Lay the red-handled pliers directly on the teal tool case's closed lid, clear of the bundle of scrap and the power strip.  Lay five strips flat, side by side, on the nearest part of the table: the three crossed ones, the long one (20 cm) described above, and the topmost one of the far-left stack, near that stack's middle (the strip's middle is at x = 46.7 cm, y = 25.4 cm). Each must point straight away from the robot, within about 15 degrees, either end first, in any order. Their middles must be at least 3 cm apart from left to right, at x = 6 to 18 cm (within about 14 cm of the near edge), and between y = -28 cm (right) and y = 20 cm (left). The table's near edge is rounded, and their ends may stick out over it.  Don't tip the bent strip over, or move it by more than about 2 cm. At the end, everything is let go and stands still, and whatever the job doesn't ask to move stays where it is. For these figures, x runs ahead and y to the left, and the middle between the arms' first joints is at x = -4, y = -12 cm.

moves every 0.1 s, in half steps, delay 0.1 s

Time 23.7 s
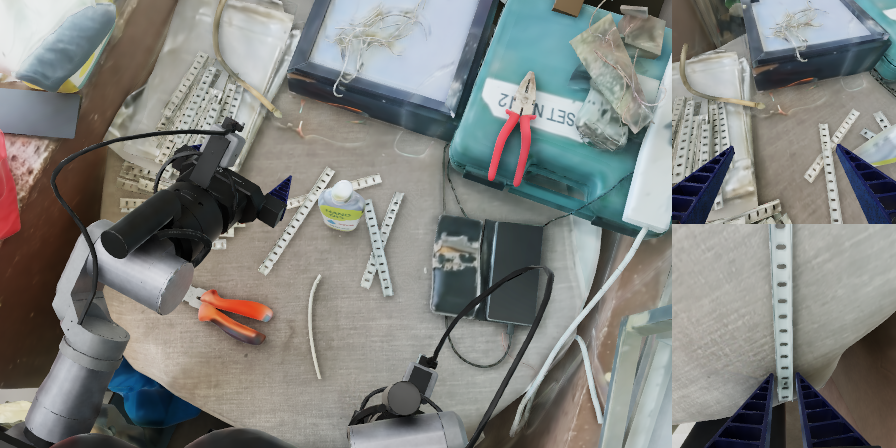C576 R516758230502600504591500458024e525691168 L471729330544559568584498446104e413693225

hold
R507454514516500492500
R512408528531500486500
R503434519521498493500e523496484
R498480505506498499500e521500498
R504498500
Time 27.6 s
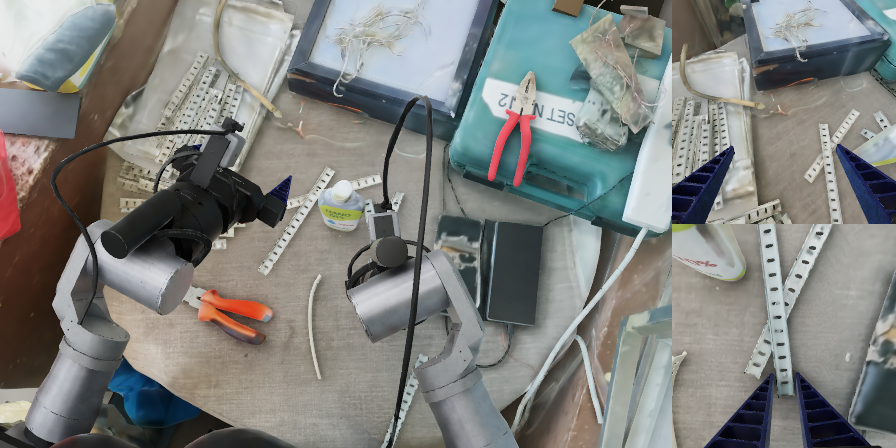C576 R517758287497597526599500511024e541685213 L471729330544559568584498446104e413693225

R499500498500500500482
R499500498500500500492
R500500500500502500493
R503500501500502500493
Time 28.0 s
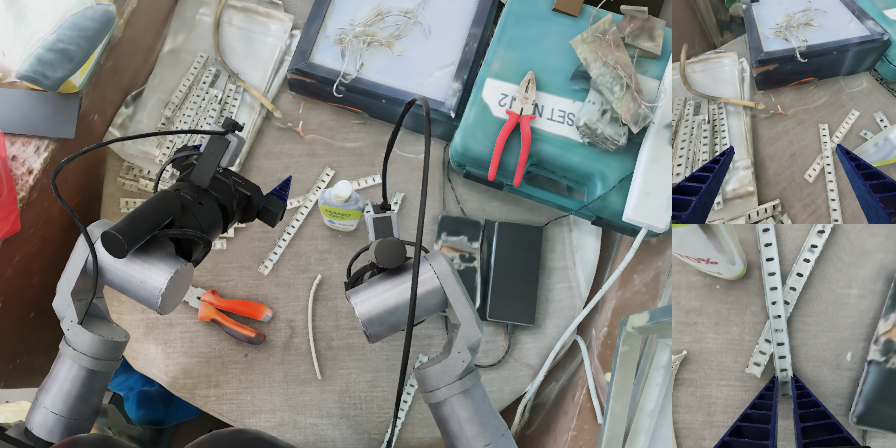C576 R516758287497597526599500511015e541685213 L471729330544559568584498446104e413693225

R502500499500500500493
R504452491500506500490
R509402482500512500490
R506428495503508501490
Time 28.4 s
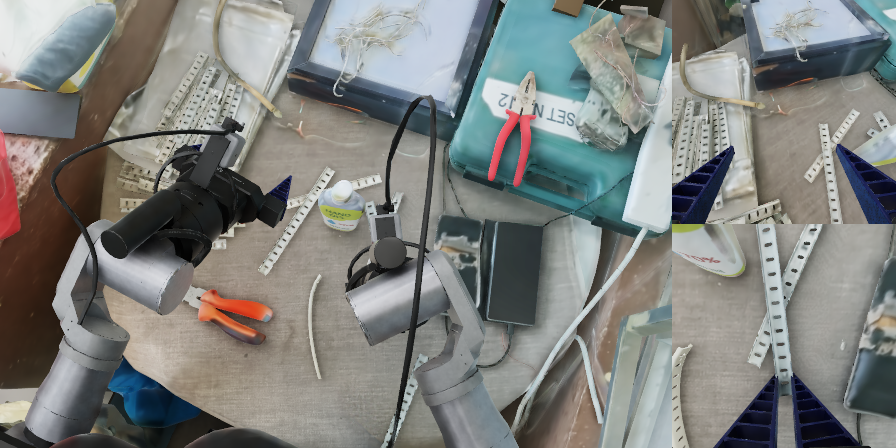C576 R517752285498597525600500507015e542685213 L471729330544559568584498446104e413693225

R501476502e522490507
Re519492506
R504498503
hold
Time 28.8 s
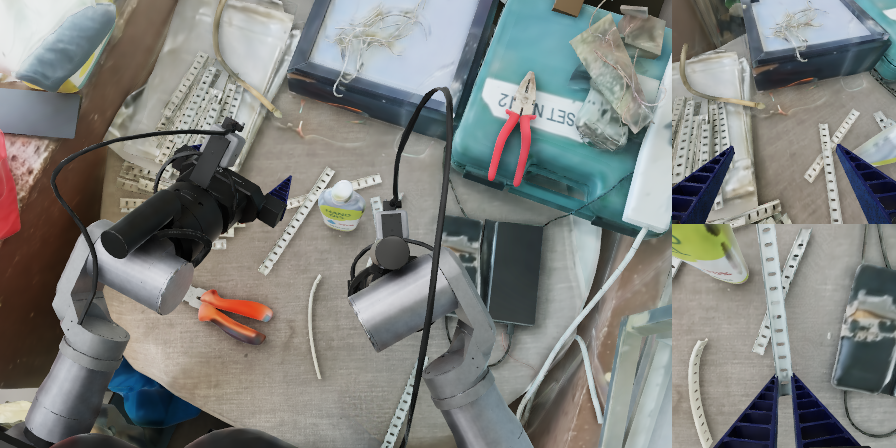C576 R517746285498597525600500505015e545684213 L471729330544559568584498446104e413693225

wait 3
R500502496e500502496
R496508484501502502490e494510480
R494518467502506504490e488522459
R490522451503510505490e480528440
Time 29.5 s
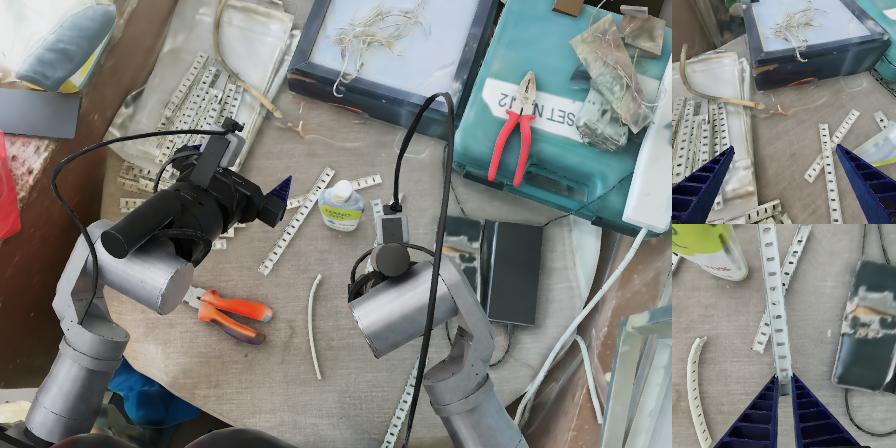C576 R518747283498596526600501504015e544685210 L471729330544559568584498446104e413693225

R486522438503514505490e472532424
R488520428503518505490e466530412
R494514418502522508490e459526399
R502508411501526506490e453518391
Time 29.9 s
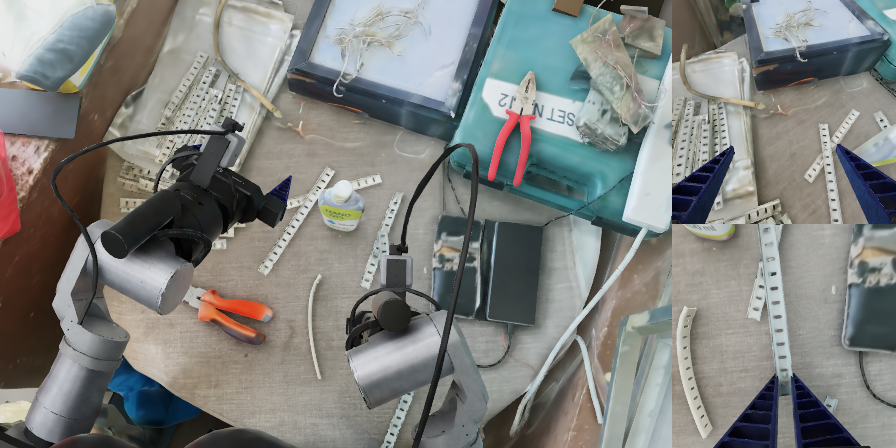C576 R517751270499596529600503493014e539691194 L471729330544559568584498446104e413693225

R511502407502530504490e448508390
R517496406501532502490e447498392
R524490407500532500490e446488400
R528486411499530498490e447480410
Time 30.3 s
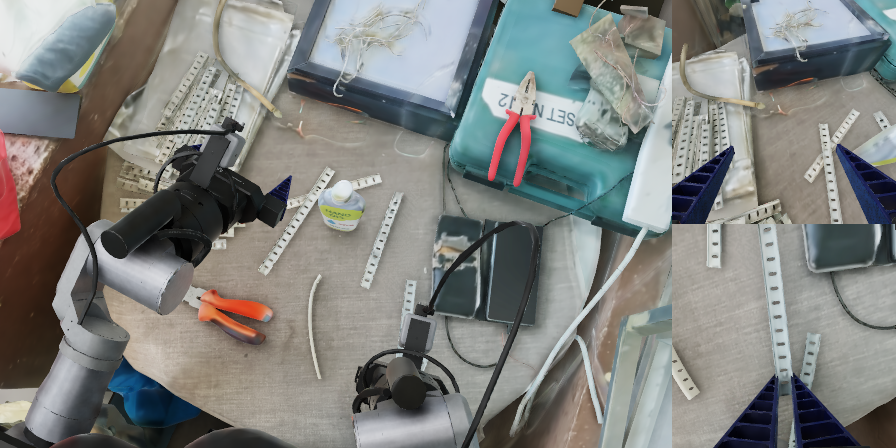C576 R520751251504595530596504472014e529692172 L471729330544559568584498446104e413693225

R529484417498528496490e452476424
R527484430495524496490e458476441
R520486447496520497490e467480458
R513490469499512498490e480486474
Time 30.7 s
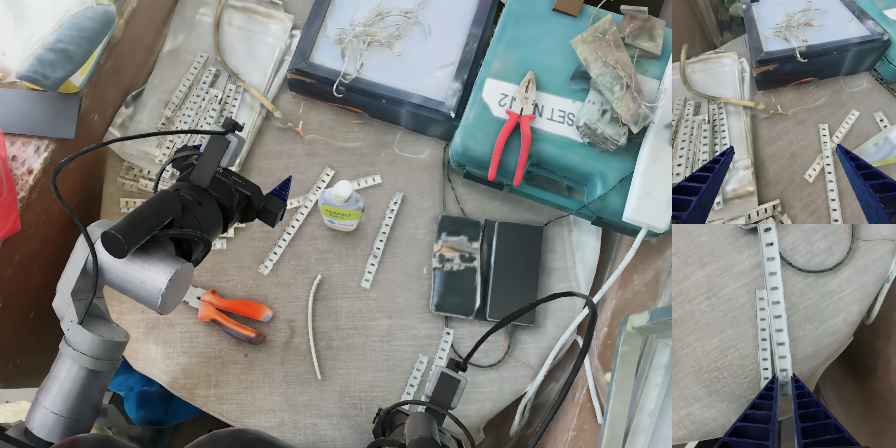C576 R526748235513596526589501455014e520688157 L471729330544559568584498446104e413693225

R504496487e492494488
hold
hold
hold
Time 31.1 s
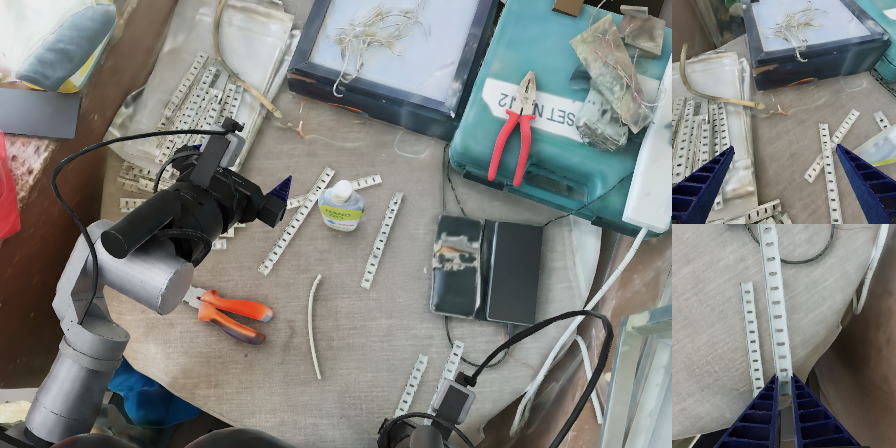C576 R528747232514596526587500452014e518686154 L471729330544559568584498446104e413693225

hold
R493522486496500502490e495496491
R477564456489500505490e491486473
R472576440488500506490e489482470
R484542461491498505490e494490480
R494510488
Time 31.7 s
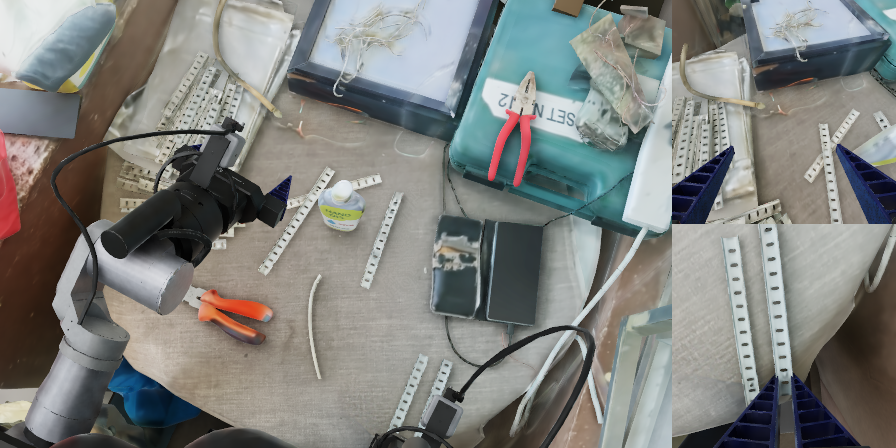C576 R524757225511597521587500452014e516684150 L471729330544559568584498446104e413693225

hold
hold
hold
R500502500500500500514
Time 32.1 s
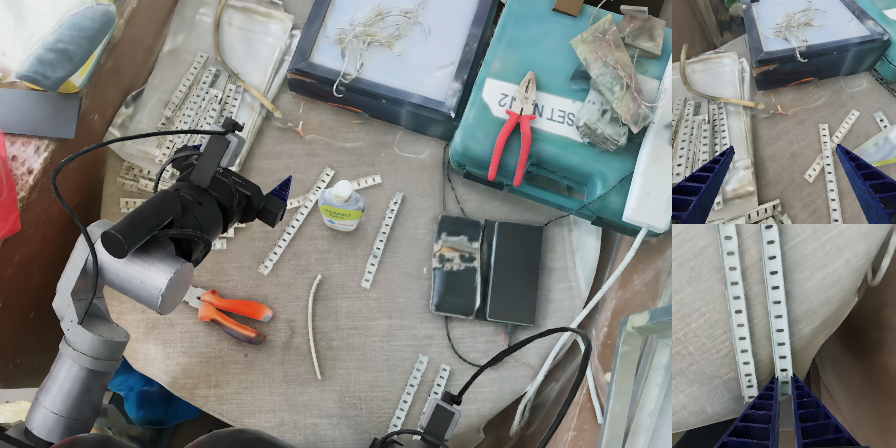C576 R524758224511597520588500452014e516684150 L471729330544559568584498446104e413693225

R500502500500500500511
R500500500500500500508
hold
hold
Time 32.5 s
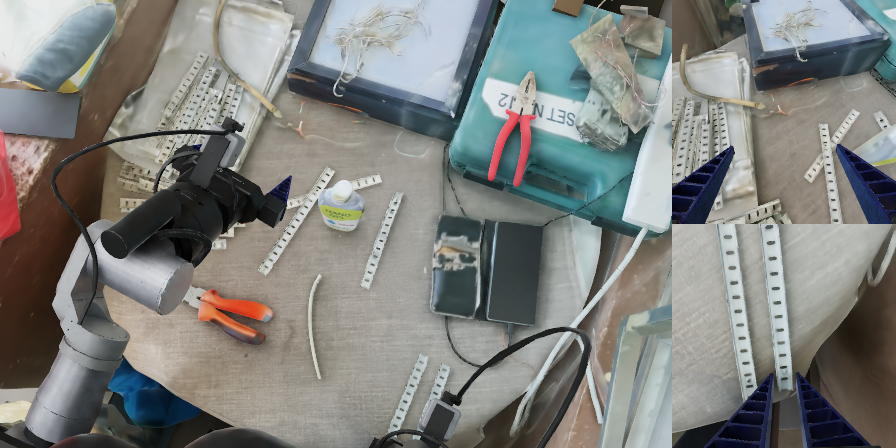C576 R524758224511597520588500452024e516684150 L471729330544559568584498446104e413693225

hold
R507456519
R517412536
R512434537e525520536
R506480515e526508511
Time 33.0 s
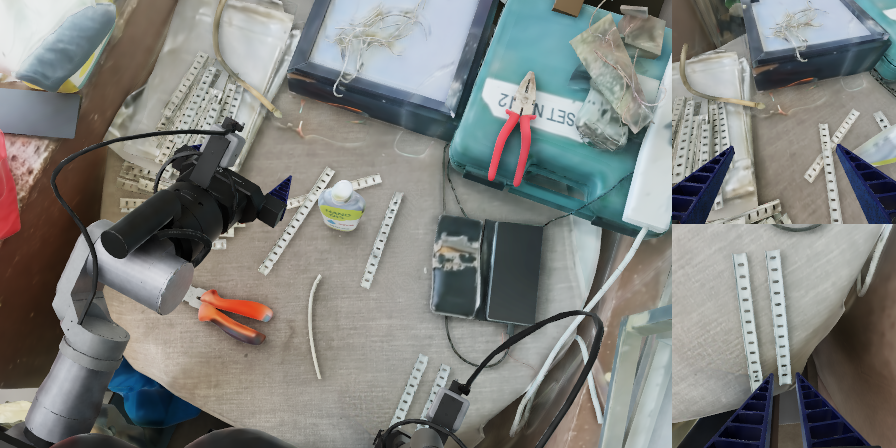C576 R525748228511597520588500452024e516686154 L471729330544559568584498446104e413693225

hold
hold
hold
R511496512504500498500e505502504
R537482551513496495500e511510521
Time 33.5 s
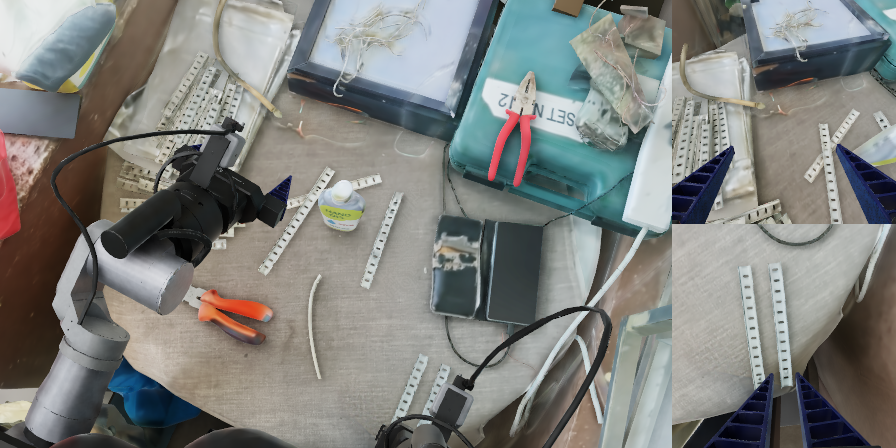C576 R526747230511597521588500452024e520687157 L471729330544559568584498446104e413693225

R576458596527492491500e521518541
R607430634538490487500e528522560
R624402650545490482500e533522573
R630376647548492480500e534518579
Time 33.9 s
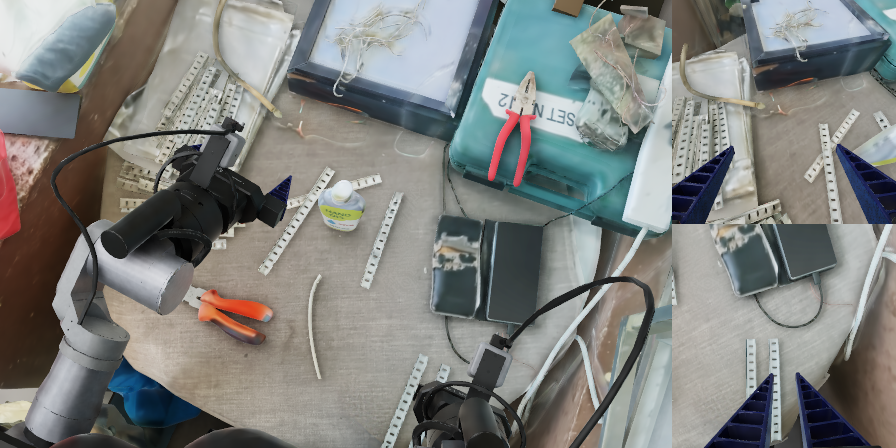C576 R542736250515590541591503459024e524690165 L471729330544559568584498446104e413693225

R623362630548492480500e530512577
R609364603543494478500e525506566
R584386571536496482500e519502551
R551426541523498488500e511500530
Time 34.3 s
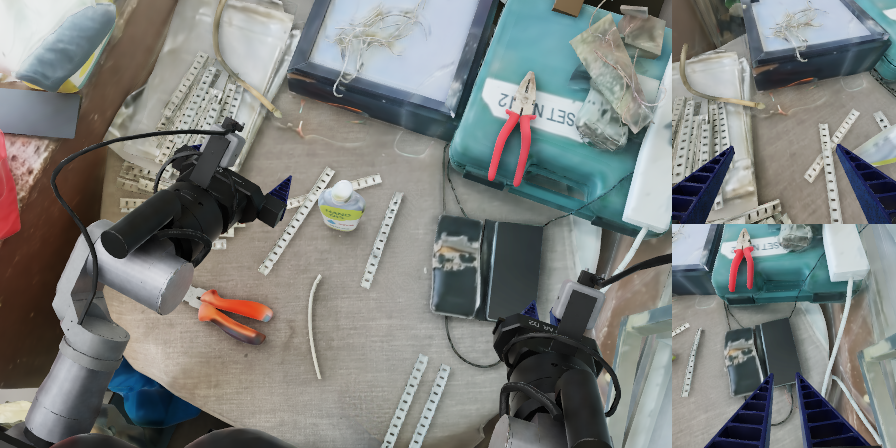C576 R565710275523570568594501466024e530693179 L471729330544559568584498446104e413693225

R523472513509500495500e502500512
R502494504
hold
hold
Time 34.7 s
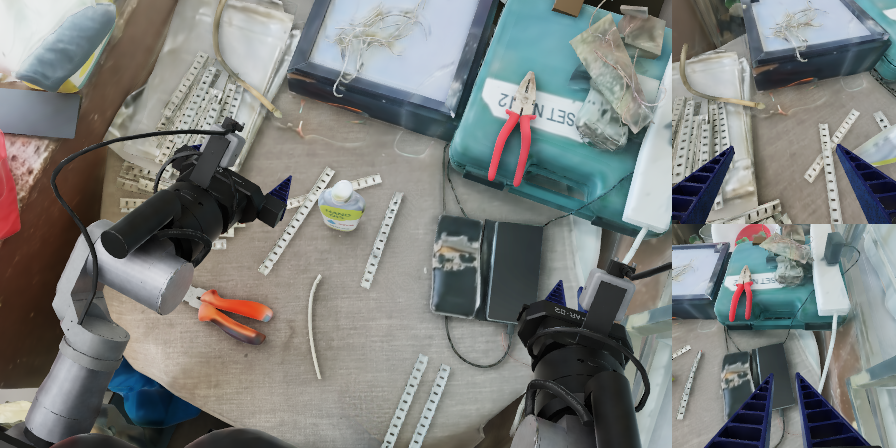C576 R570704278525564573594500467024e531693182 L471729330544559568584498446104e413693225

hold
L499506489495500503489
L497512477488498508489
L499514467483498511477
L501516459480500510483e473496527
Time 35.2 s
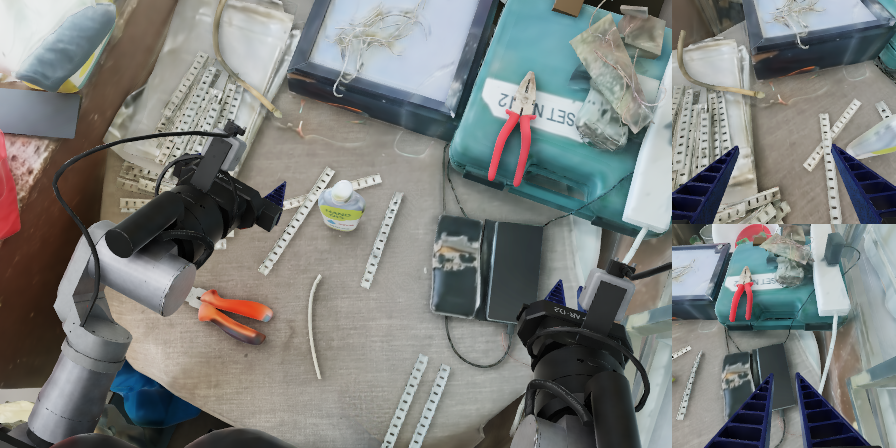C576 R569704278525564573594500467024e531693182 L470731327541565564585499447090e413693226

L499520451476498515468e465494536
L494526445474500520476
L504524446473500518469
L501530450472498516480e502498544
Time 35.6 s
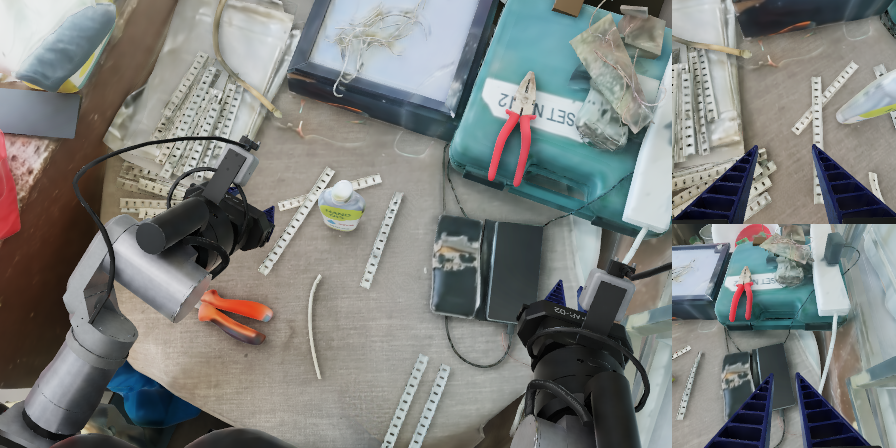C576 R569704278525564573594500467024e531693182 L469736316531580551586499449051e411693232

L514536457472498516481e503496559
L511542465473500518491
L513524482483500511495
L514522488487500509500e507492544
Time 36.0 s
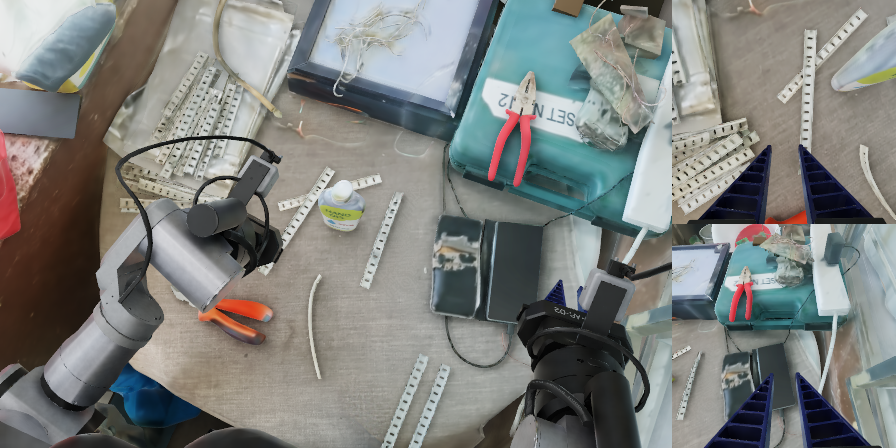C576 R569704278525564573594500467024e531693182 L471743308521591535587499450029e413692241

L516526487487500509500e503490550
L512526492487500509500
L506516495489500505500
L506512495493500504500
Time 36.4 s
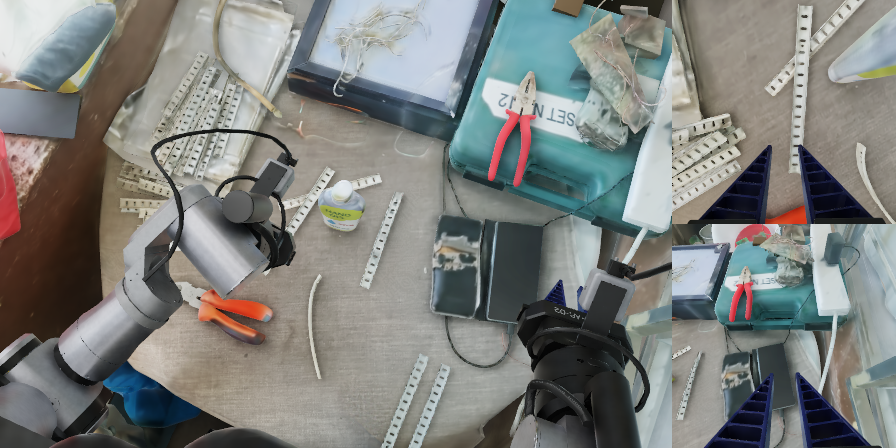C576 R569704278525564573594500467024e531693182 L473748306515595527587500451029e416691248

L506514495494500505500e498490530
L508514494494500505500e497488538
L504512500494500505500
L505508497
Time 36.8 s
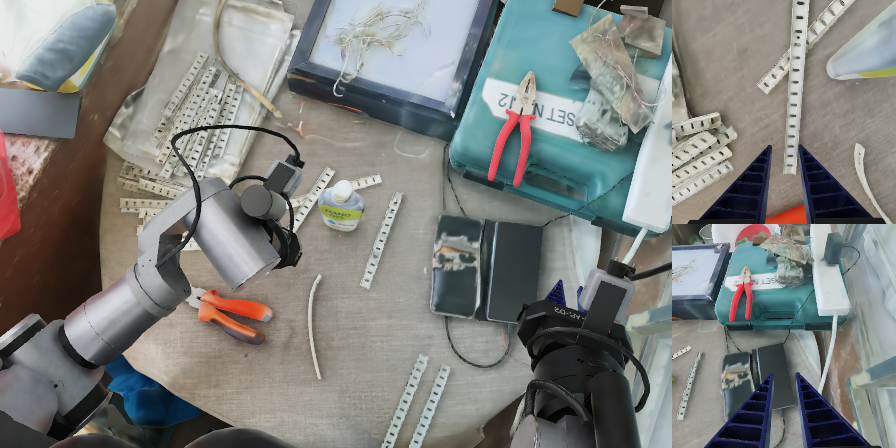C576 R569704278525564573594500467024e531693182 L475751305512597522587500451029e416689253

L504508495495500503500
L506510495495500503500e501490524
L505506497e498490521
hold
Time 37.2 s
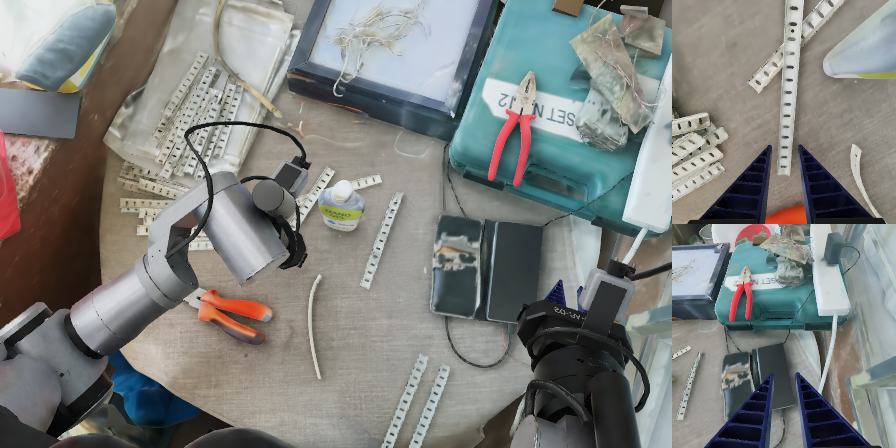C576 R569704278525564573594500467024e531693182 L476752304511598518588499452029e418689256

hold
hold
L500504500
L502506499
L502510499
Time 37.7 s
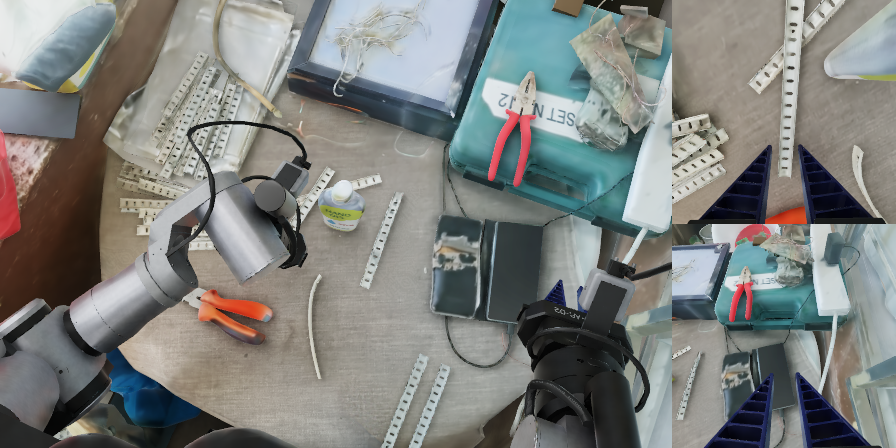C576 R569704278525564573594500467024e531693182 L476753304511598518587500451029e417688257

L502514499
L501512497e493494513
L501512497e491492514
L497512504
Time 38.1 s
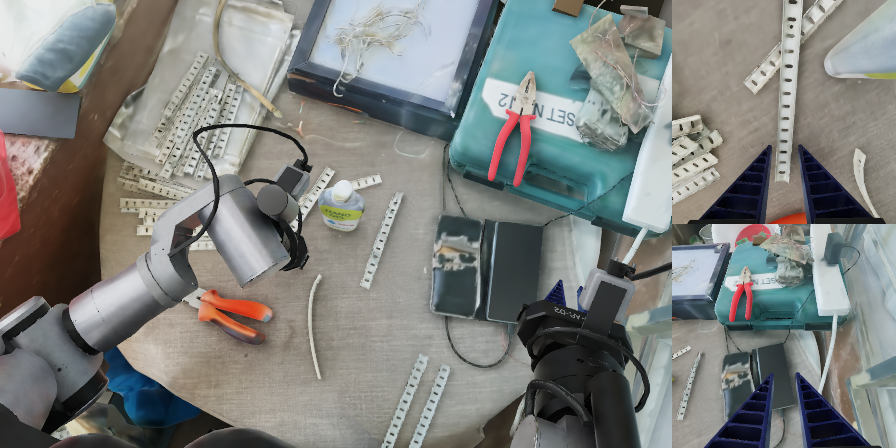C576 R569704278525564573594500467024e531693182 L476755303511598518588500452029e417688257

L500510500
L499506498
L499506498
L499508498
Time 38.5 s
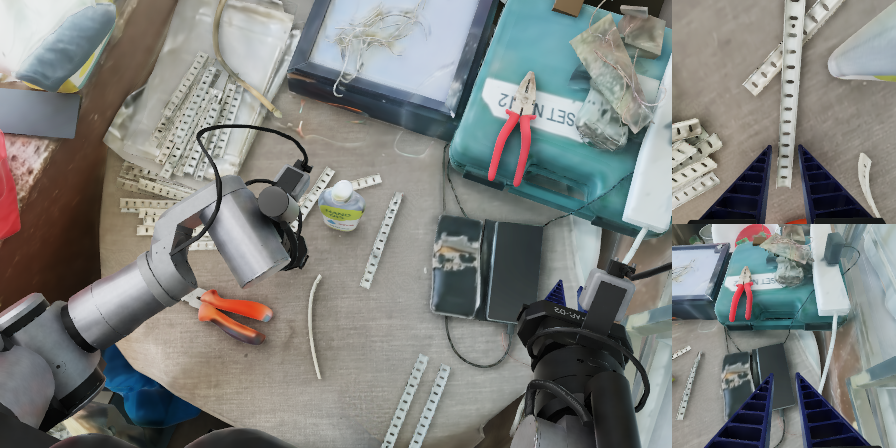C576 R569704278525564573594500467024e531693182 L476757304511598519587500451029e416687258

L499508498
L499508498e497496508
L501508497e497496508
L500500500
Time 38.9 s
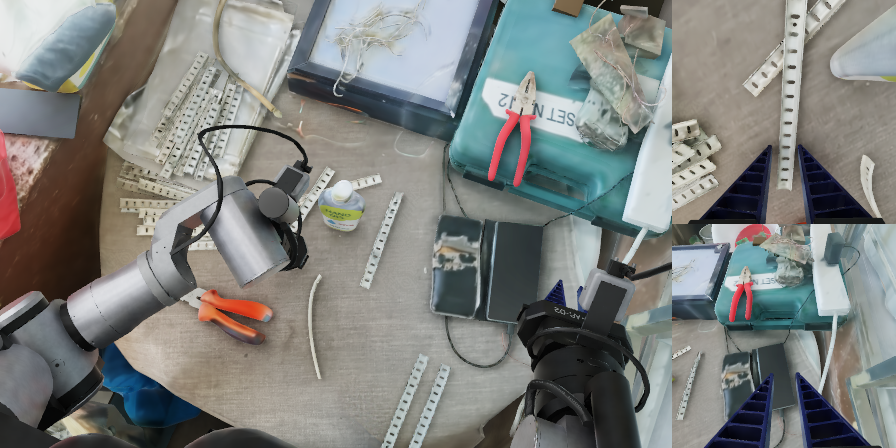C576 R569704278525564573594500467024e531693182 L476758304511598519587500451028e416687258

hold
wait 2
L500502500
hold
L500502500500500500479
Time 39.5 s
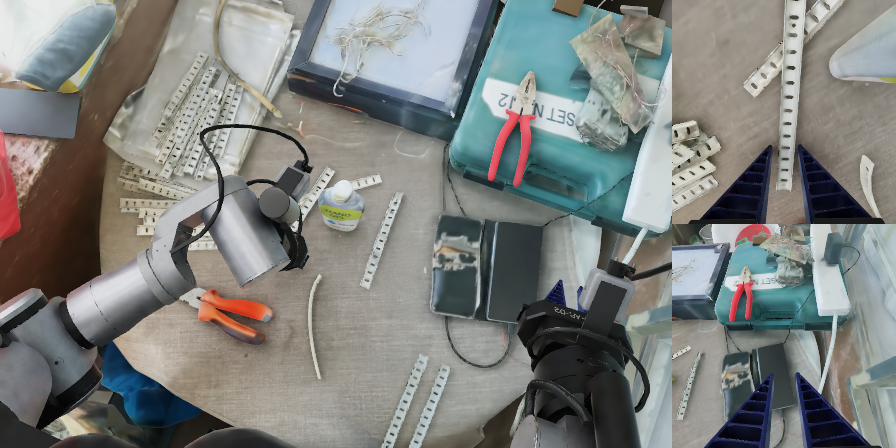C576 R569704278525564573594500467024e531693182 L476758304511598519587500451028e416687259

L499502498500500500479
L499502498500500500489
L499500498500500500493
L499498498500500500493
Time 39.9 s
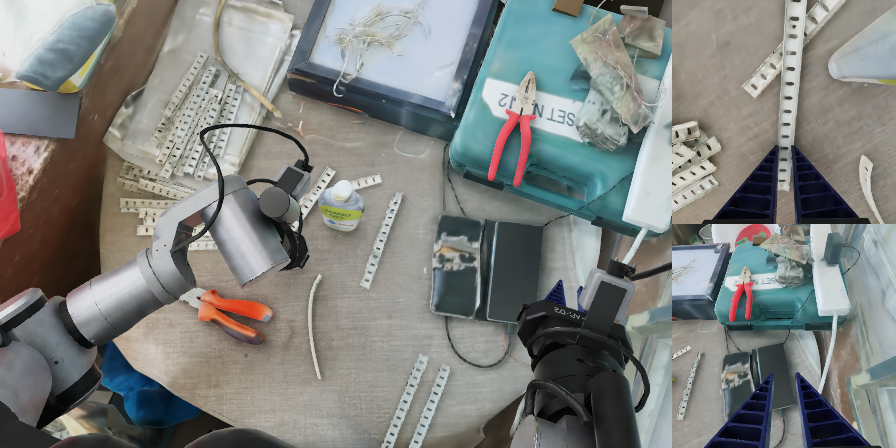C576 R569704278525564573594500467024e531693182 L476757304511598519587500451015e416687259

L499498498500500500493
L498482501
L498466501
L502442504
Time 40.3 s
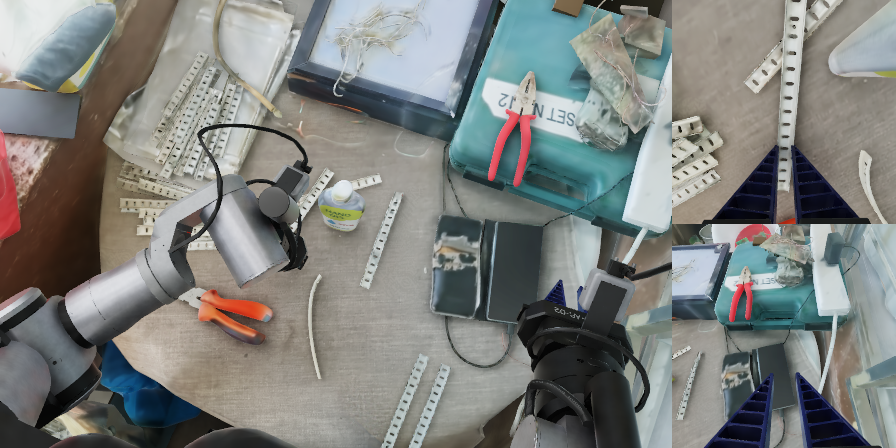C576 R569704278525564573594500467024e531693182 L476755303510598518587500451015e415686260

L504428503
L505452504
L505482504
hold
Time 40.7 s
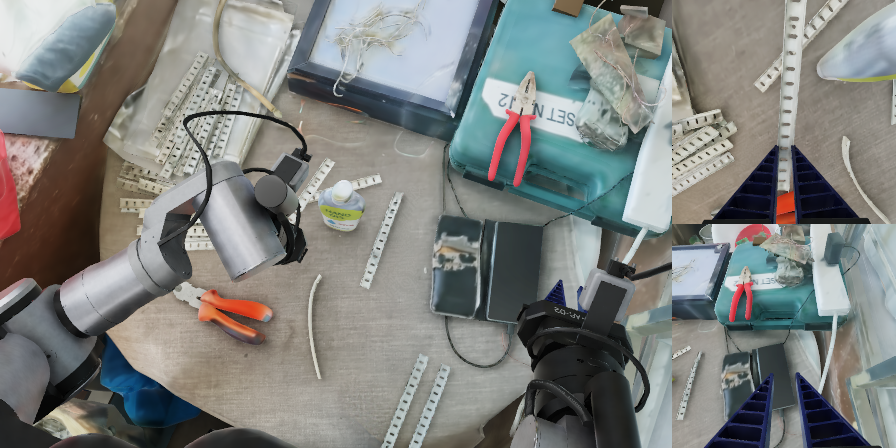C576 R569704278525564573594500467024e531693182 L476745304510598519587500451015e415685261

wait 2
L493498481500496500490
L485498463
L477502442498494501490
L473500435496490502490
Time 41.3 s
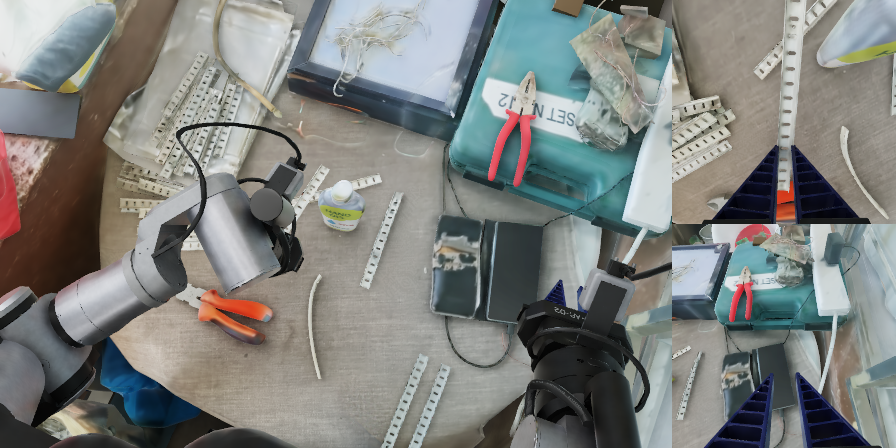C576 R569704278525564573594500467024e531693182 L474745299510598519589500454015e413686259

L481500449498494501490e468496490
L487500448498496501490e470494493
L486498438498494501490
L488500428497494499490
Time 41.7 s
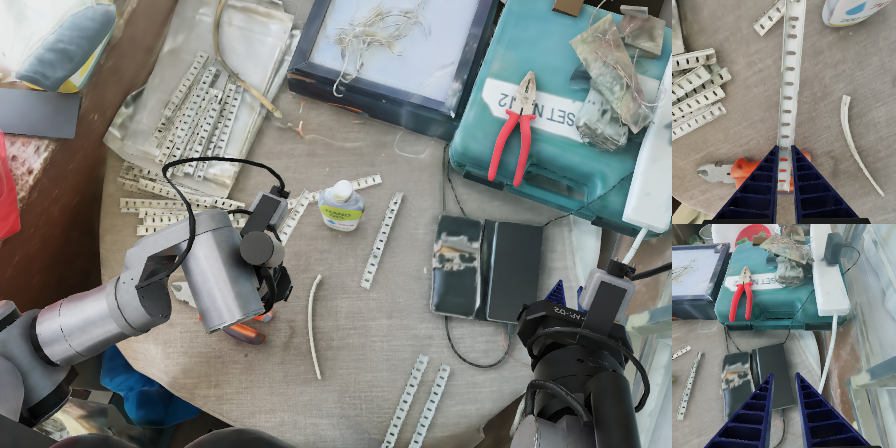C576 R569704278525564573594500467024e531693182 L470745288508598518591500459015e407687255

L504502428497494499490
L519502427e507506487
L527500425497498499490e515506494
L535498437
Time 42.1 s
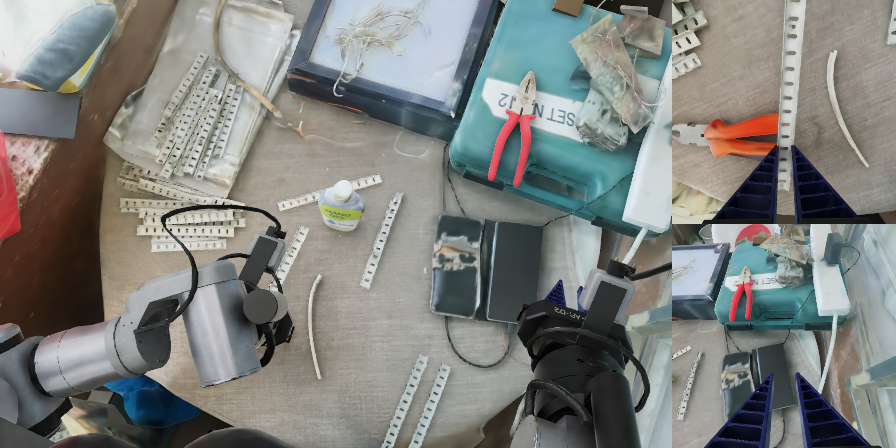C576 R569704278525564573594500467024e531693182 L471745273507598517593500464015e407689250

L548500441498500501490
L554502443
L531502468
L532500470
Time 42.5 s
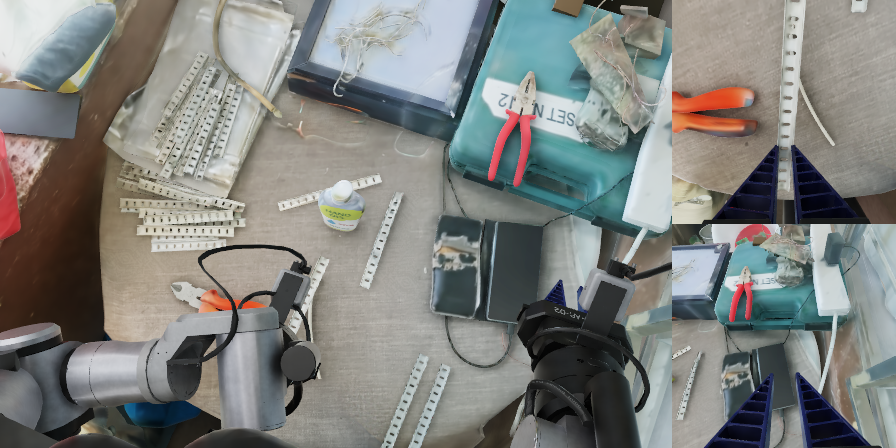C576 R569704278525564573594500467024e531693182 L479745262506599516594500465015e414690251

L542502458500498500490e546488546
L553502450
L533500472
L531500468e541492519
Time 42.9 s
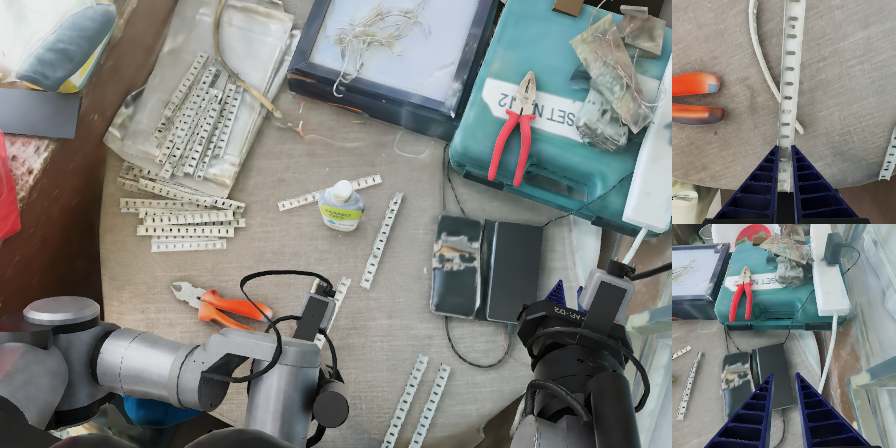C576 R569704278525564573594500467024e531693182 L487745254506599516594499465015e423688257

L542502458e557490520
L555502449498502501490
L545514452
L533522458
